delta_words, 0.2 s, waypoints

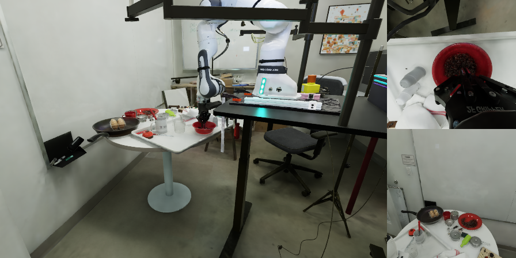R 63 422 1185, 0 100 0, -69 0 -72, 4. Camera 473, 0 35 94, 100 1 0

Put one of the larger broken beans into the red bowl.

R left 1 up 1 near 2 tipaway 0 close 4
